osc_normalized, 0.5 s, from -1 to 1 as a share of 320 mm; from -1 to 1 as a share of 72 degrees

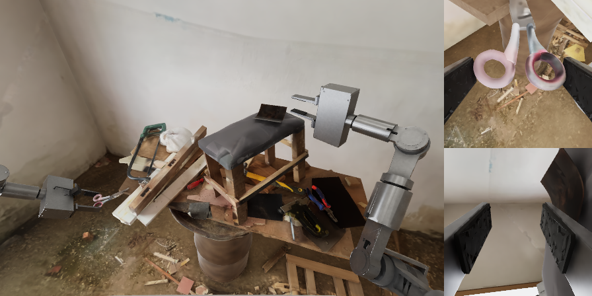R 691 -246 394, 79 60 -14, -9 -11 -99, 42. L 578 512 13, 34 -62 -70, -88 -48 0, 74. Base. Head 0 40. Camera 57 2 732, 77 0 -64, 0 -100 0

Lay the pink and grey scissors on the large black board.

[-0.001, -0.001, -0.001, 0.000, 0.000, 0.000, 0.10, -0.123, -0.059, 0.266, -0.004, 0.005, 0.163, 0.29, 0.000, 0.000, -0.001, 0.000, 0.000]
